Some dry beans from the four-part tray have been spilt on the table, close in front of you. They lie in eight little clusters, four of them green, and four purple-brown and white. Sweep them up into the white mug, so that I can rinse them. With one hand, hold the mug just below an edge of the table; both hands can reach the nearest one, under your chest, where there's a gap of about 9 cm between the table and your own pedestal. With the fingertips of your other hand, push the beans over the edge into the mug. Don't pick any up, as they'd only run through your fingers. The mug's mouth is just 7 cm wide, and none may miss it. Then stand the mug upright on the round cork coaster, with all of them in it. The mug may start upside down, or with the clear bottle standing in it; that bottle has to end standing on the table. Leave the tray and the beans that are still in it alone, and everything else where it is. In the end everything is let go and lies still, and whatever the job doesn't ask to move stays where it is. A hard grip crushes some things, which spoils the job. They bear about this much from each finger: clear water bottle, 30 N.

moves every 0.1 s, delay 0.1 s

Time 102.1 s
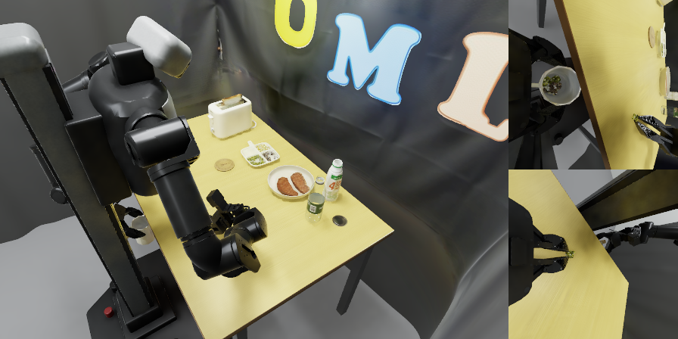C540 R438736449424555534540500591011e476656356 L385761464569571515521500402080e320639478

R486499505500499500500
R485500505500498500500
R483499506
R483499505500498501500
R483499505
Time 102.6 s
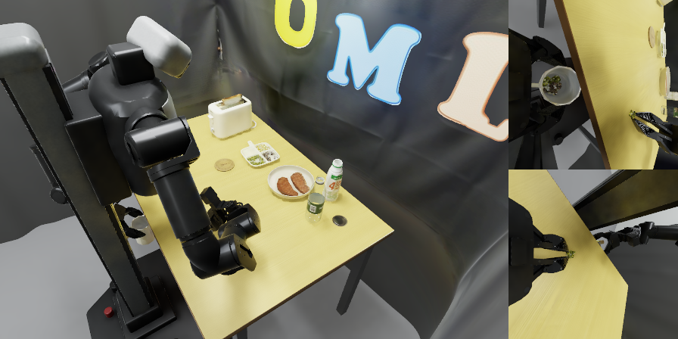C540 R432736452423555532538500592011e474658358 L385761464569571515521500402080e320639478

R483499506
R484499506501498500500
R486498504
R486499504
R485499504500499501500
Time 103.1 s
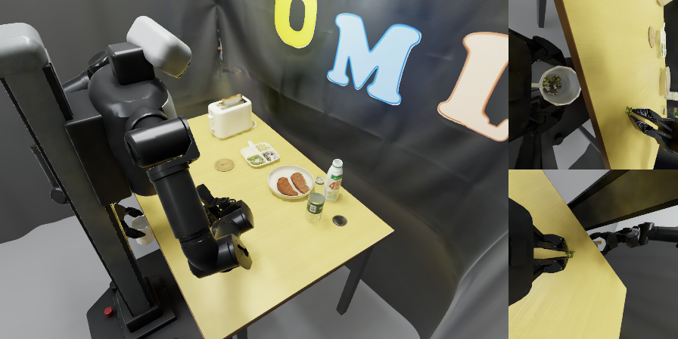C540 R426736454423555531536499593011e472660359 L385761464569571515521500402080e320639478

R482499505
R483499505500498501500
R483499505
R483499505500498500500
R483499505
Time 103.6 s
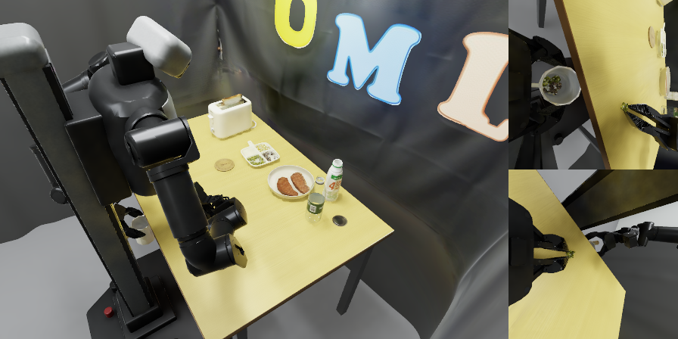C540 R419736457421555529534499594011e470662362 L385761464569571515521500402080e320639478

R485498504
R486499503500498501500
R485499504
R484500504
R484499504500499500500
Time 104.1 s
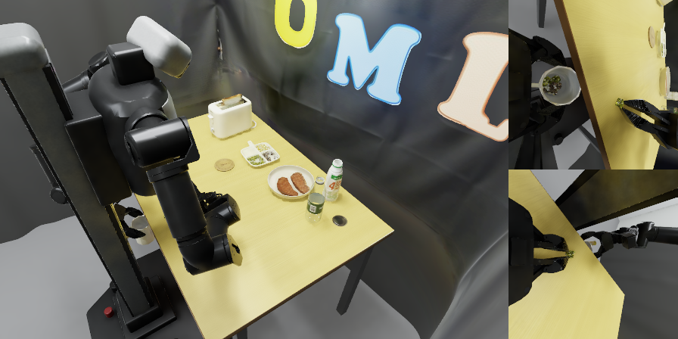C540 R413736459421555527532499595011e468664364 L385761464569571515521500402080e320639478

R482498504500498501500
R482498505
R483500504500498500500
R486500502
R486499503
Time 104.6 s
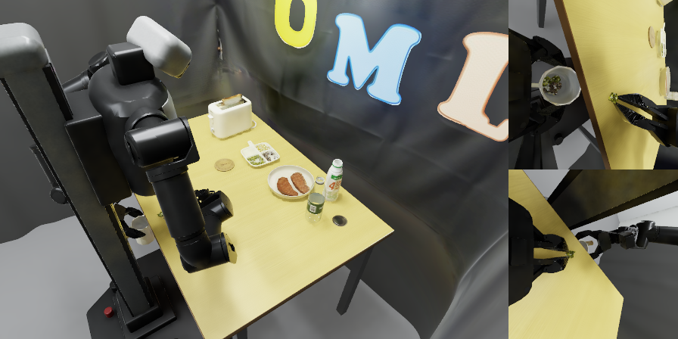C540 R406736461420555525530499596011e465666366 L385761464569571515521500402080e320639478

R485499503500499501500
R483498504500498501500
R483500503
R483500503500498500500
R483500503
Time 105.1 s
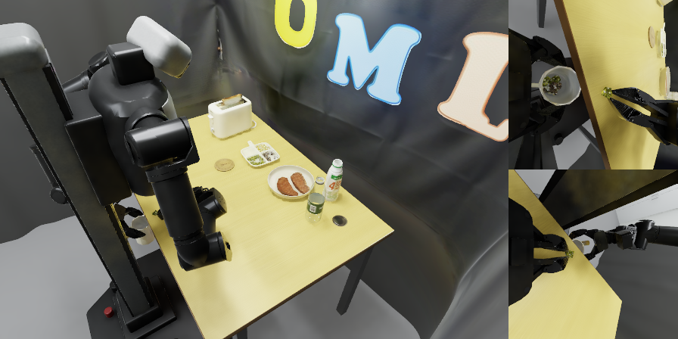C540 R399736463420555523527499596011e463668369 L385761464569571515521500402080e320639478

R483499503500498501500
R486500502
R486500502
R485500502
R482499502
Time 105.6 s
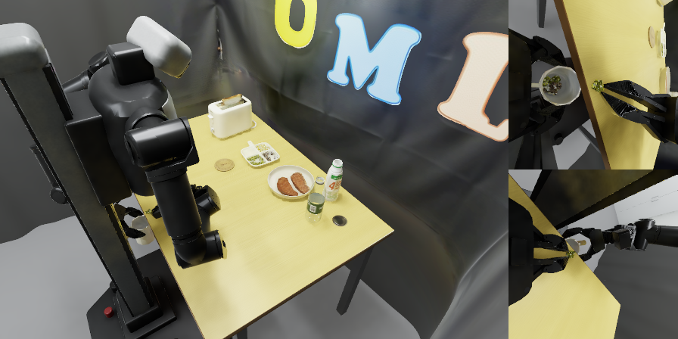C540 R392736465419555522526499597011e460670372 L385761464569571515521500402080e320639478

R483499502500499500500
R483499503
R483499503500498501500
R482499503
R486500501
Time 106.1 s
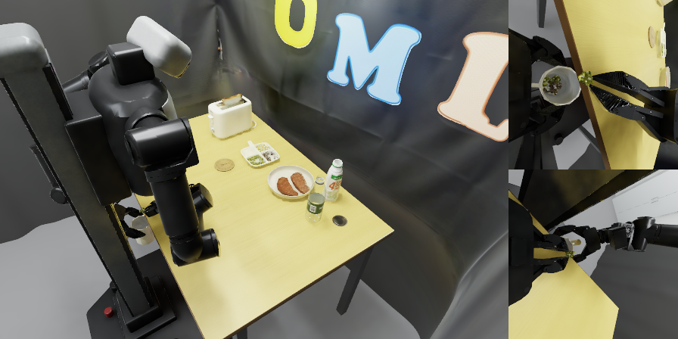C540 R385736467419555520524499597011e457671374 L385761464569571515521500402080e320639478

R488499501500500500510
R489500501499500500510
R503490497501500504508
R518481492502500507500
R531481490501500506540
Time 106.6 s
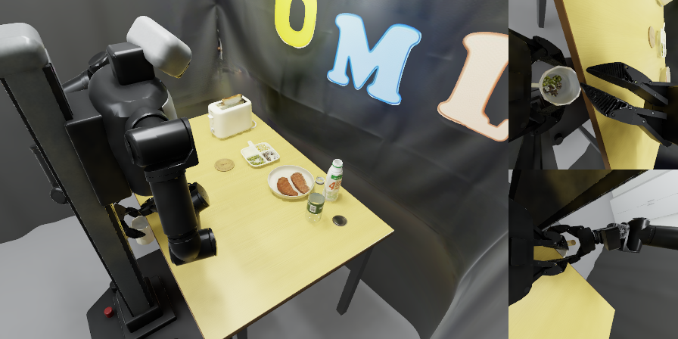C540 R385732466416550520524500597020e456671374 L385761464569571515521500402080e320639478

R531479492502500506540
R519488496502500503540
R508498498500501500540
R499498500500500500533
R499499499500500500522
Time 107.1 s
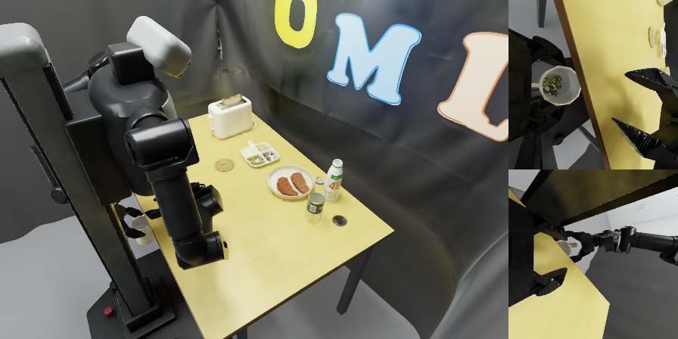C540 R393727464414545521524500597082e461669370 L385761464569571515521500402080e320639478

R499500499500500500510
hold
hold
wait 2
L494500500
L488500500
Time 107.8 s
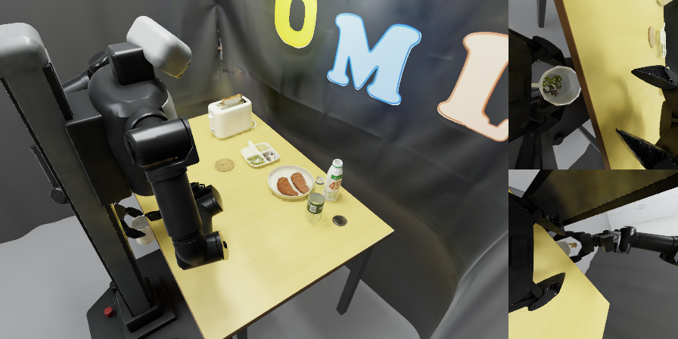C540 R392727464414545521524500597092e461669370 L385761464569571515522499402080e320639478

L483501499
L483501499
L483501499
L484500498
L485501498
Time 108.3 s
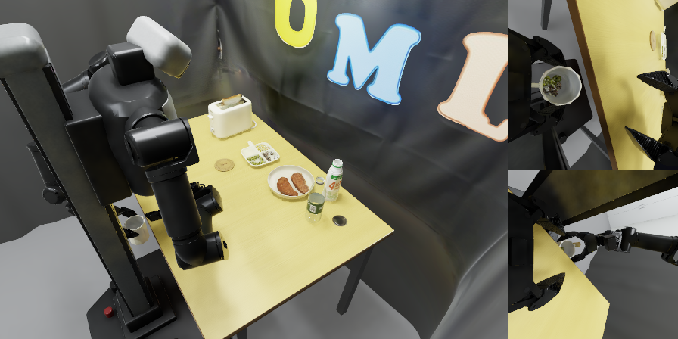C540 R392727464414545521524500597092e461669370 L377761464569571515522500402080e318636481

L486481505501508500490
L487461511501515500490
L486451517500518501490
L487450515500518501490
L488449515500518500490
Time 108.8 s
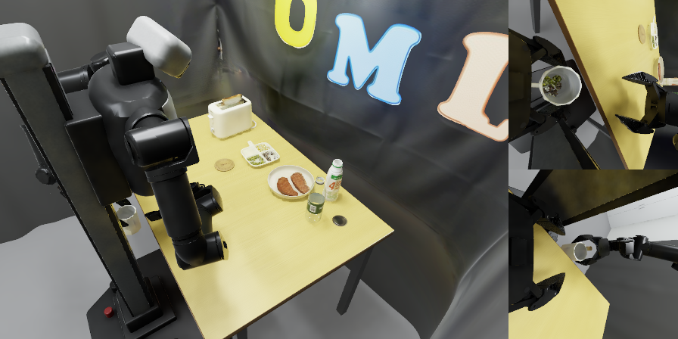C540 R392727464414545521524500597092e461669370 L370744469570572500499501400080e313622497

L487450514500518500490e502453564
L487450514500519501490e511455568
L487450513500519501490
L487450513500519501490
L486451512499519501490
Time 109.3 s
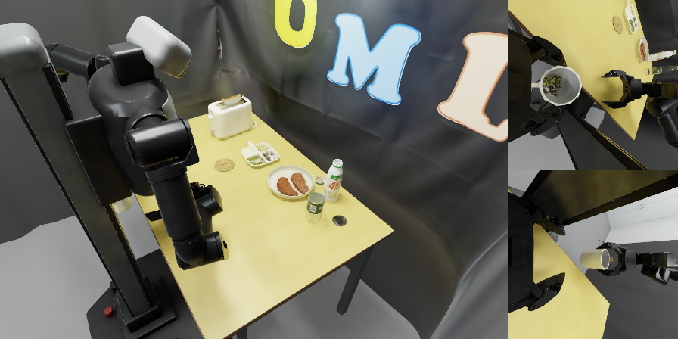C540 R392727464414545521524500597092e461669370 L363719477565573479468502405080e317598525

L487451511499519501490
L487450512499519501490
L492469511500512501490
L497491510502503501490
hold
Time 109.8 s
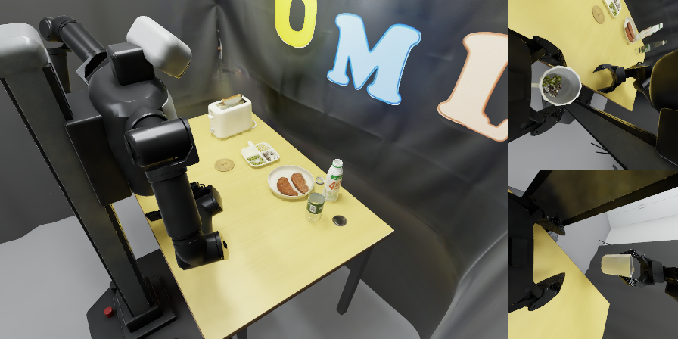C540 R392727464414545521524500597092e461669370 L359702481558573464446500416080e326580537

hold
hold
L503503505e499500499
L513511518504498500490e495500494
L529519537509496499490e490499487
L544522554511494499490e485500480
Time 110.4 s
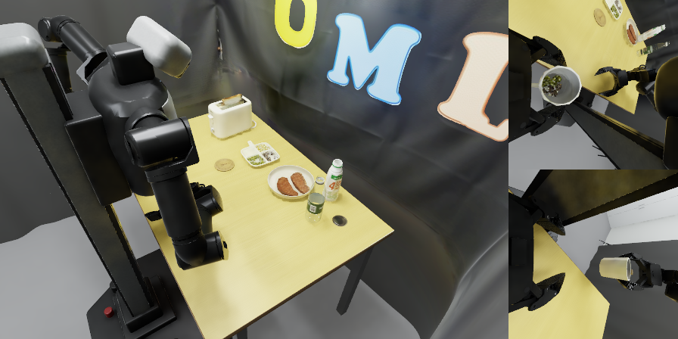C540 R392727464414545521524500597092e461669370 L363707487557576469449504414080e324580534

L556519568511491498490e481503473
L564510576511488496490e478508467
L570497578508486495490e476514463
L572481573504485493490e477520460
L573466565500485489490e478528457
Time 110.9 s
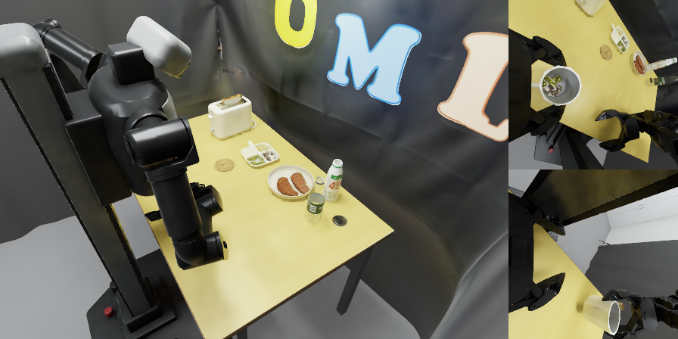C540 R392727464414545521524500597092e461669370 L392710522563577491469515406080e315585518

L569454550496487486490e481535458
L565445536493490484490e485540460
L558440523491493483490e490542464
L549440513491496483490e495540469
L538446505492498485490e498535475
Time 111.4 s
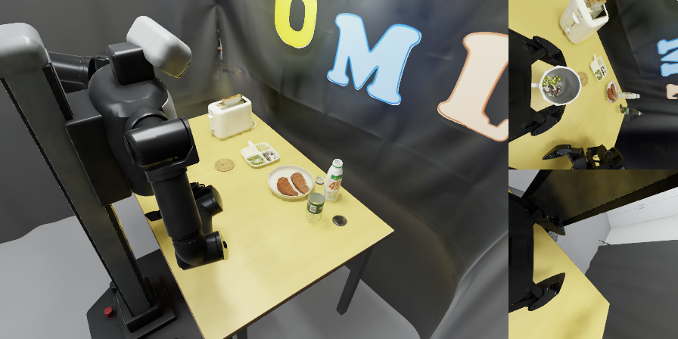C540 R392727464414545521524500597092e461669370 L421685537581558492487504401080e308600501

L527457500495500488490e500528481
L516472499498500492490e501517489
L507487501499500496490e501508496
L502496501
L501499502
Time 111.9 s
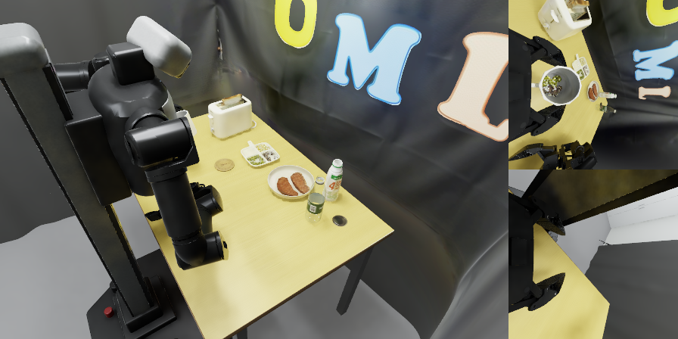C540 R392727464414545521524500597092e461669370 L428673536588547489487500401080e308610494

hold
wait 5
L502502500e500502500
L506507502499498500490e502510502
L512515503497497500490e504522505
L519521503496497500490e507532510
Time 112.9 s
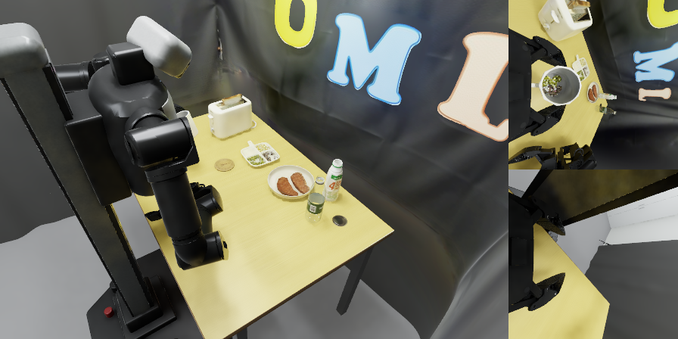C540 R392727464414545521524500597092e461669370 L430676538588547490490498401080e310615496

L526526502495497500490e511541514
L533530500495498500490e517546517
L539533497495499501490e522549522
L543534494495501502490e528548526
L546534493497502504490e533547529
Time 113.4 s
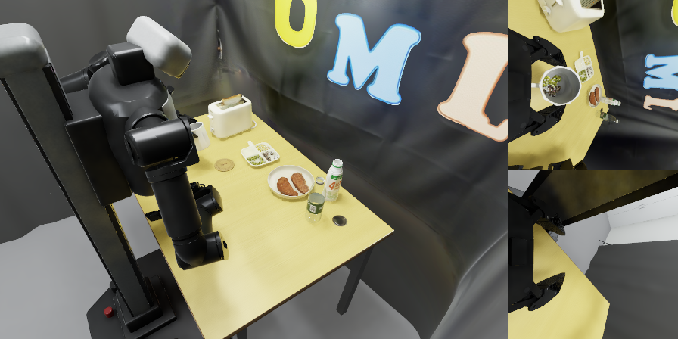C540 R392727464414545521524500597092e461669370 L446693538586549489494489401080e319635505

L547532493499503506490e537542531
L546529492501504507490e540536532
L541526495503505507490e540529532
L536523498505505508490e539522531
L530520503507504508490e537516529
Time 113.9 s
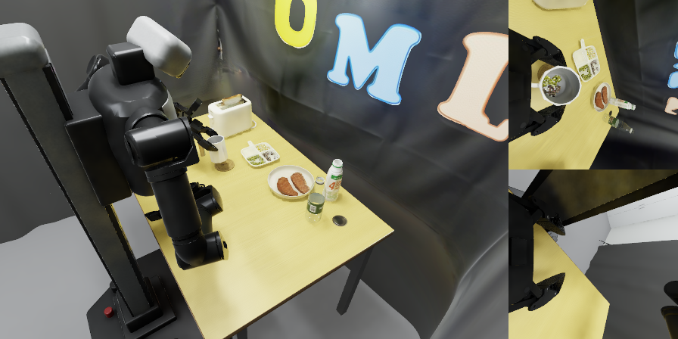C540 R392727464414545521524500597092e461669370 L466709537577562487490491401080e336652520

L524515505507504507490e532510525
L517513506506503507490e527506520
L513508507506502505490e521504515
L508504505504501503490e512502509
L503502501e505500504
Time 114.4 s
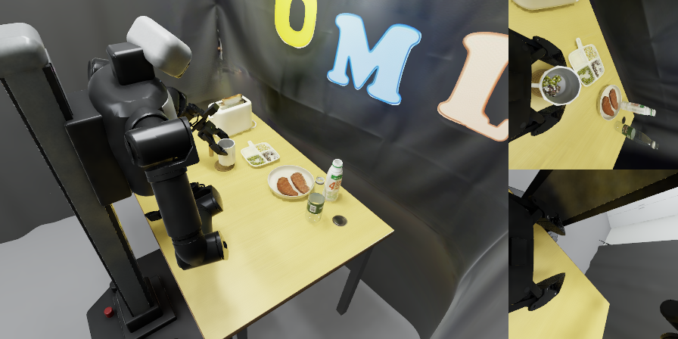C540 R392727464414545521524500597092e461669370 L474714541570571491487500401080e348656529

hold
hold
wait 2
L497504501
L493509502
L489513502
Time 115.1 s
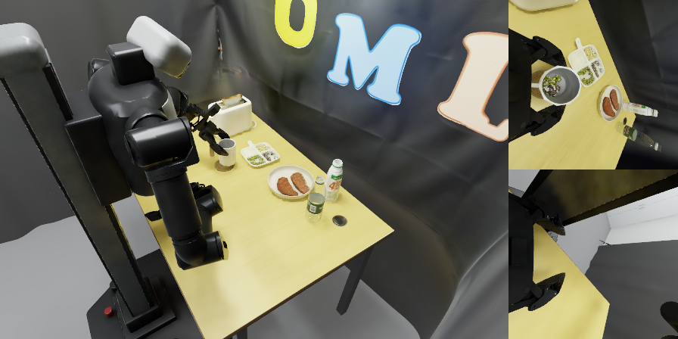C540 R392727464414545521524500597092e461669370 L473716541570571491487500401080e348656530

L488513502
L489512502
L492508502
L496506501
L499505501
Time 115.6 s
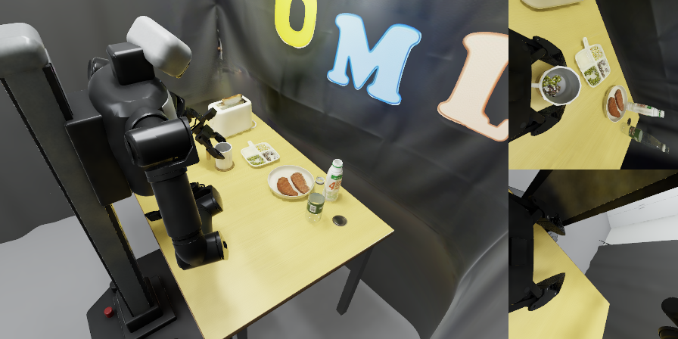C540 R392727464414545521524500597092e461669370 L469721542570571491487500401080e345654528

L499504500500500500514
L498504499500500500514
L498504499500500500512
L499503498499500501507
L499502499
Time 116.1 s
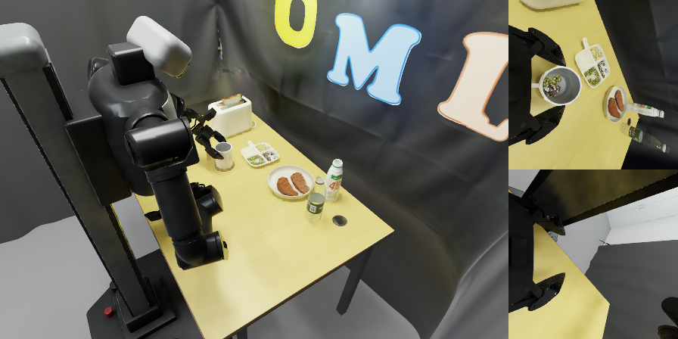C540 R392727464414545521524500597092e461669370 L469721542570571491487500401093e345654528

hold
hold
hold
L483485502
L468469504
L461460509
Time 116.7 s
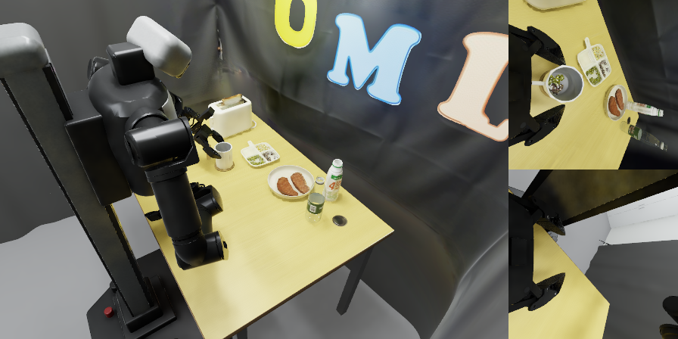C540 R392727464414545521524500597092e461669370 L463716542570571490487499401093e341651527

L460459509
L476476506
L492491504
hold
hold
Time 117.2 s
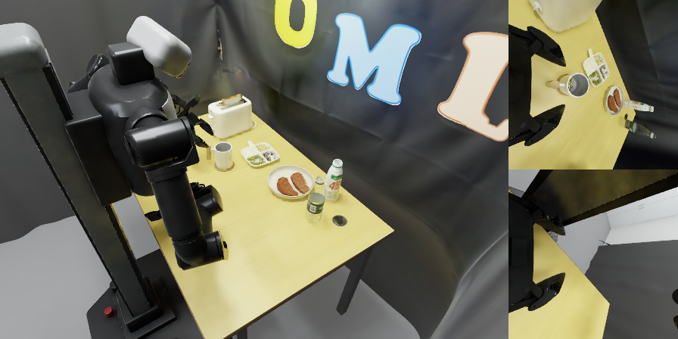C540 R392727464414545521524500597092e461669370 L453706544570571491487500401093e330643525

hold
hold
hold
hold
hold
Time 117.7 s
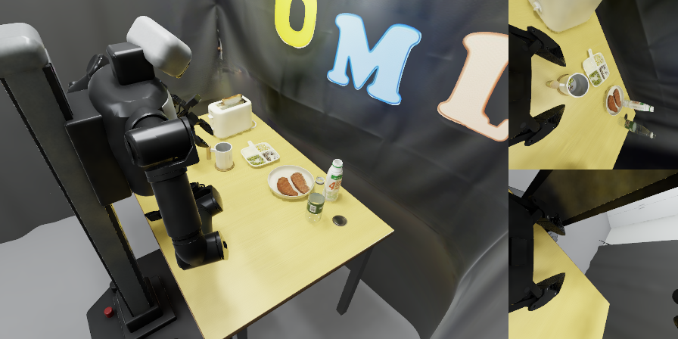C540 R392727464414545521524500597092e461669370 L453706544570571490487500401093e330643525

hold
hold
hold
hold
hold
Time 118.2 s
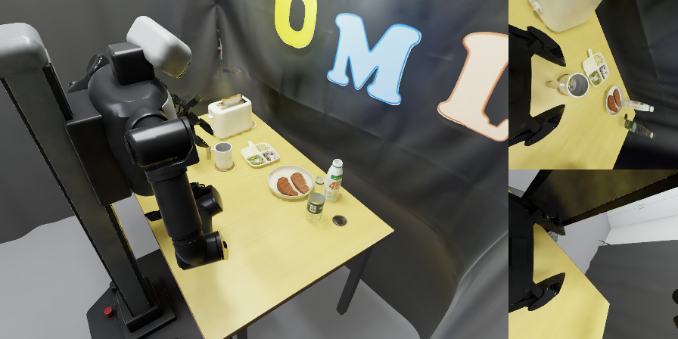C540 R392727464414545521524500597092e461669370 L453706544570571490487500401093e330643525

hold
hold
hold
hold
hold
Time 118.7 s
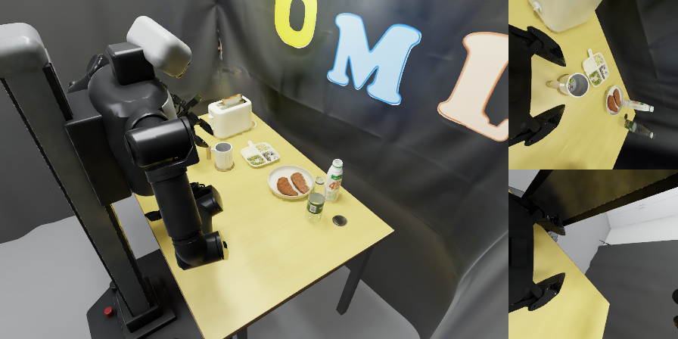C540 R392727464414545521524500597092e461669370 L453706544570571490487500401093e330643525

done
